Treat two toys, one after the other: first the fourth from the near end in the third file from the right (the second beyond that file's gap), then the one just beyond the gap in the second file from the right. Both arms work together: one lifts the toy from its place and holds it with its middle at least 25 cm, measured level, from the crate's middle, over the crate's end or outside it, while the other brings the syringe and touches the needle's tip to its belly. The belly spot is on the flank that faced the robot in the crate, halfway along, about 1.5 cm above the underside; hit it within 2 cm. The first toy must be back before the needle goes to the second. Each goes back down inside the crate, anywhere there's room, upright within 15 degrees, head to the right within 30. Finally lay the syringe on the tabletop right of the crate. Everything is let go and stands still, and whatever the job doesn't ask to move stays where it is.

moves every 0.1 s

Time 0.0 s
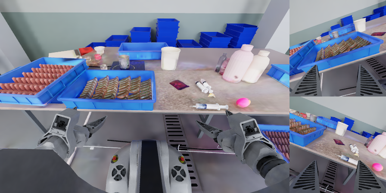C538 R572596338502538593593466512118e547557177 L442594342500536593595530488119e388533202 E500539

B505498498 E503498
B509496500
B514494500
B517492500
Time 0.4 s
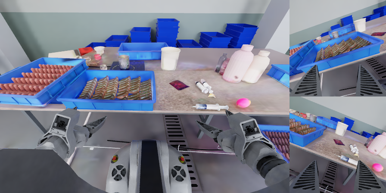C538 R572596339501537593593466512118e547557177 L442594342500536593595530488119e388533202 E500539

B519491499
B520490500
B520490500
B520490500
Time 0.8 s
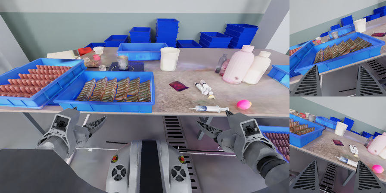C538 R571599339501537593593466512118e547559177 L441596342500536593595530488119e387536201 E500539

B520490500
B520490500
B520491499
B520491500
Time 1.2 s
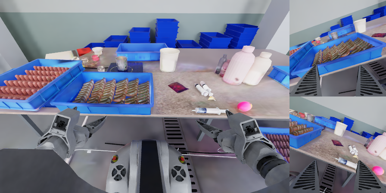C538 R569597337501537593593466513118e545558175 L439595340500536593595530489119e386534199 E500539

B520491500
B520490499
B520490500
B520490500
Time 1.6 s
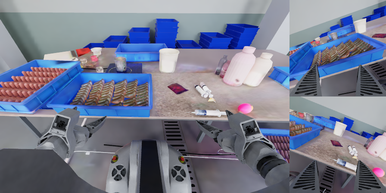C538 R572596337501537593593466513118e548556175 L442593340500536593595530489119e389533200 E500539

B520490500
B520490500
B520490500
B520490500
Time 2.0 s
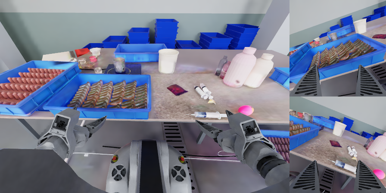C537 R572592339502537593593466512118e547552177 L443589343501536593595530488119e388529203 E500539

B520491500
B520491500
B520491500
B520490500
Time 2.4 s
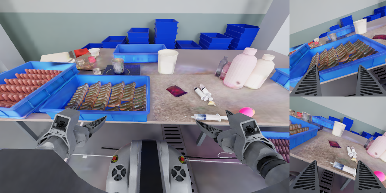C538 R574595337501537593593466513118e551556175 L444592339499536593595530489119e391532198 E500539

B521490500
B521490500
B521490500
B520490500
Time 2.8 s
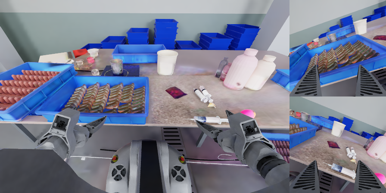C539 R574595339500537593593466513118e551556177 L444592341499536593595530489119e391532200 E500539

B520490500
B520490500
B520491500
B520491500
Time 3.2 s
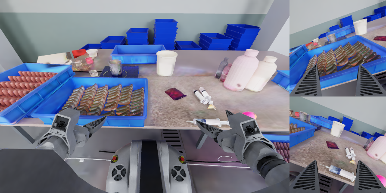C538 R572597337501537593593466512118e548557176 L442594340500536593595530488119e388534200 E500539

B520491500
B520490500
B520490499
B520490500
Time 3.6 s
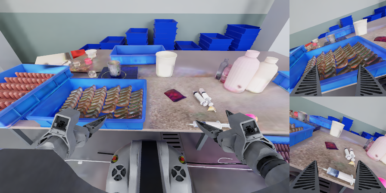C538 R575596337501537593593466513118e551556175 L445593339500536593595530489119e392533199 E500539

B520490500
B520490500
B520490500
B520491500
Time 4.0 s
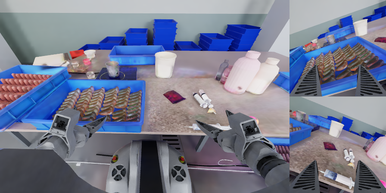C538 R573596336503537593594466510118e545556175 L443593342502536593594530486119e386533203 E500539

B520491500
B520491500
B520490500
B520490500
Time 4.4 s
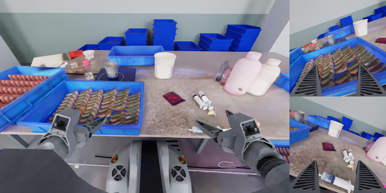C538 R570598337502537593593466511118e544559176 L440596342501536593595530487119e384536202 E500539

B520490500
B520490500
B520490500
B516492500
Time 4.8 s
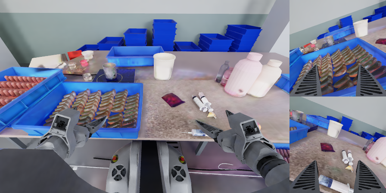C538 R572596338502537593593466512118e547557176 L442593342501536593595530488119e387533202 E500539

B512495500
B507497500
hold
hold
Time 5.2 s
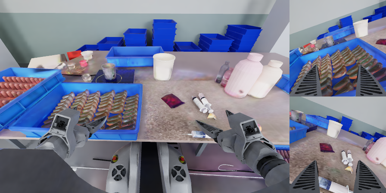C538 R570593336501537593593466513118e547554174 L441590338500536593595530489119e387530198 E500539

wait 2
R500503501496494499500 L501502507496507502494
R501506501492487497500 L501503513492513504494
R500504503492484497490 L501506513489515505490e499494500
R499502504492484497490 L501507513489516505494e497502505
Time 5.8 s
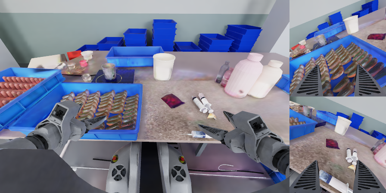C538 R572596335487548587588466532111e558565180 L442591343514546588589532468108e386526200 E500539

R499502504492484497490 L499503516491516505490
R499502505492484497495 L499503517491516505494
R500503504492484496491 L501504516490516505490
R500503504492484496494 L501504516490516506494e484494540
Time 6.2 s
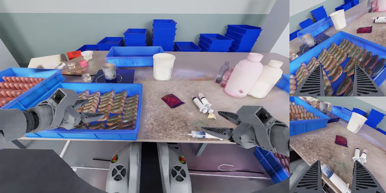C538 R572599335471559575577468555098e579576194 L442593348529559575577532445094e381523210 E500539

R500504504492484496492 L502503517490516506490e485491544
R501504504491484496495 L501500519491516505494
R502504504491484496492e562485538 L501501518491517505490
R503504504492484496494e560476535 L501502518491517506493
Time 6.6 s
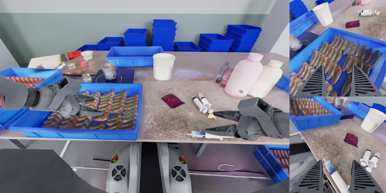C538 R571601335460568561564473572089e599576208 L442595353539570560562528427083e377519225 E500539

R504506502491484495491 L502501518491516506490
R503506502491484495494 L502501518491516505494
R503504503492484495492 L502500519491517505490
R503505502492483496495e539462536 L502500519491517505494
